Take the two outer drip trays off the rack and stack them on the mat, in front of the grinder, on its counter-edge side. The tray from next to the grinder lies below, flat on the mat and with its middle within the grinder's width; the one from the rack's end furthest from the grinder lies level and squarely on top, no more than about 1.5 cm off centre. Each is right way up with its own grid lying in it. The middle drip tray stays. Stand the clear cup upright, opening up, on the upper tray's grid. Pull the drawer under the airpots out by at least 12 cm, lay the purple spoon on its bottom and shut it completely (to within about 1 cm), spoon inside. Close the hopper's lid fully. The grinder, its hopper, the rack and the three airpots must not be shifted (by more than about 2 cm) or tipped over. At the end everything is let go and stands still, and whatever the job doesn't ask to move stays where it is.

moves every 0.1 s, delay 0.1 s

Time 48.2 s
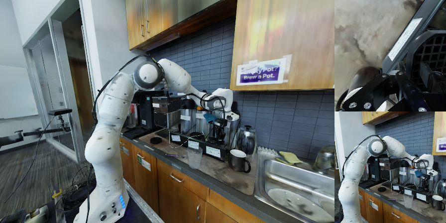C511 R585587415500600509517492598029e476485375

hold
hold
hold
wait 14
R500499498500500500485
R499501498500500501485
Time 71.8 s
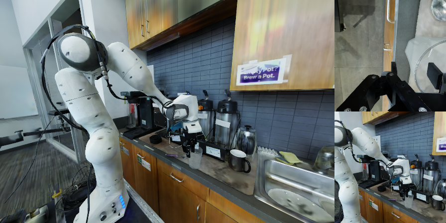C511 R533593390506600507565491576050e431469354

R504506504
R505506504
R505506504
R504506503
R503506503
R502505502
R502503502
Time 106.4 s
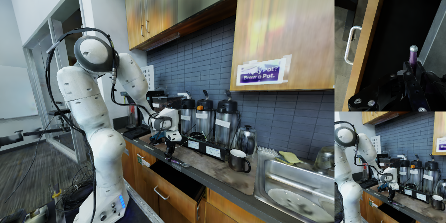C511 R503615401495600500547502588012e435470355

R511501457499515495490
R510499468499511495490
R508495482499507495490
R507493491500504495490
R507492495500502495490
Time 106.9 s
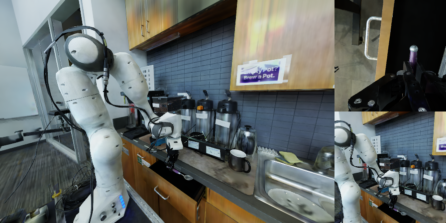C511 R505617390495600500558503581012e434470353

R507492497500501495490
R506492497500501495490
R506492497500501495490
R505492497500501495490
R502494497500500497490
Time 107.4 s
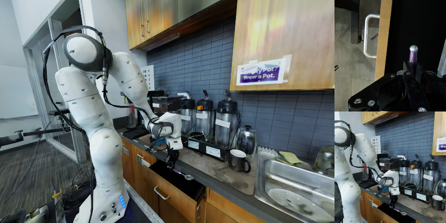C511 R506617389497600500559502580012e434470353

R501496498
hold
hold
hold
R500502499
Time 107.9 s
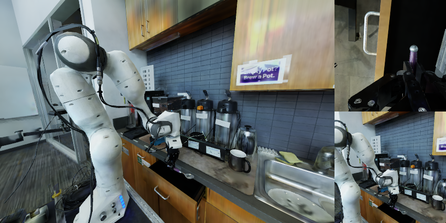C511 R506615389499600500559500581012e431470351

R500502499
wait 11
R502500501
R502499501
R503499501
R503499501
R503514501
R502529501
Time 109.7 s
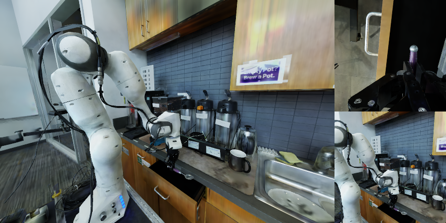C511 R506616388499600500559501581012e434470353

R502541501500498499490
R500550502
R498549502500496501490
R497545503500495501490
R500534503500486500490
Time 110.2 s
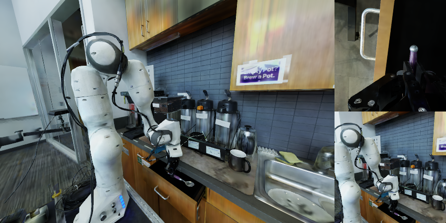C511 R506630388499600499557501582012e446471362

R503525504501478499490
R504515505501469499490
R503508505501463499490
R504504504501459499490
R504502503502458499490
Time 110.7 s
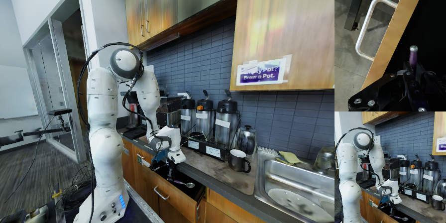C511 R506637389498600498522502598012e456474371

R505502503502457499490
R506502504502456499490
R506504505502456499490
R507506506501456499490
R506514505501463499490
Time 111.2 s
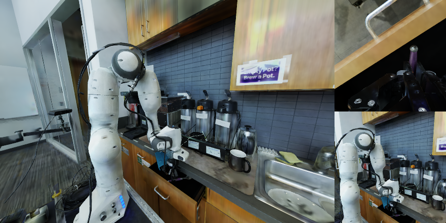C511 R507637389498600499471501596012e458475371

R505522504501469499490
R504530503501477499490
R503535502501482499490
R502534501501489499490
R502530501501493499490
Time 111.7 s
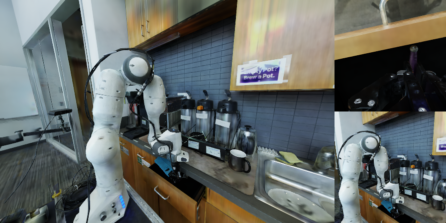C511 R508646390499600499441500580012e467479374

R503520501501496499490
R503510502501497499490
R503503502501498499516
R502500501501498499515
R501501501501498499515
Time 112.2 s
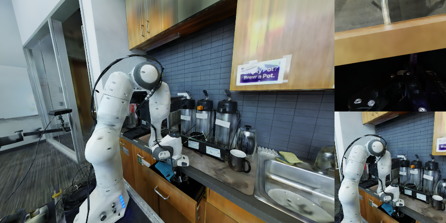C511 R508651391499600499439500579020e474484377

R501501500501498499507
hold
hold
hold
hold
